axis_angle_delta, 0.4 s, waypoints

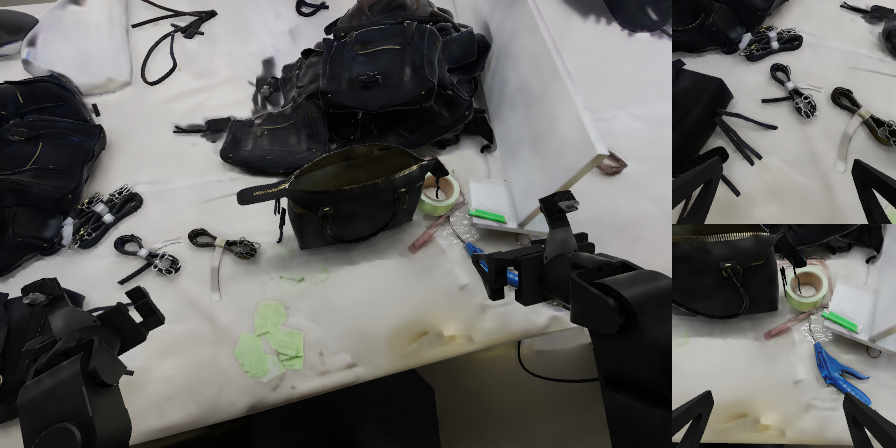R 413 -229 252, 65 18 -74, 26 -97 -1, 99. L 321 385 203, 62 44 -65, 57 -82 -1, 99. Base. Camera 218 26 675, 49 2 -87, 3 -100 -1

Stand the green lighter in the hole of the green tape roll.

right position: 0.0 0.0 0.0; rotation: 0.17 -0.97 -0.17 0.1; gripper: 9.9
left position: 0.0 0.0 0.0
base: 2.0 0.1 -0.5
